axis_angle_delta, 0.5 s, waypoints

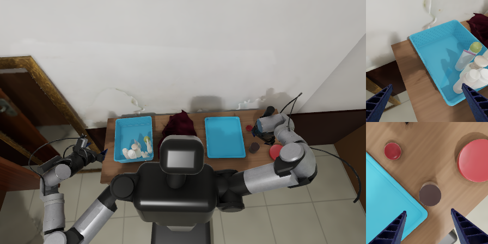R 321 -470 159, 22 -16 -96, -64 -77 -2, 66. L 239 428 218, 77 -28 -58, -34 -94 1, 103. Camera -195 -33 1263, 49 1 -87, 1 -100 0

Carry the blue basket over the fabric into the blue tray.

right position: 9.6 16.7 -4.9; rotation: 0.95 -0.32 0.02 29.9; gripper: 6.7
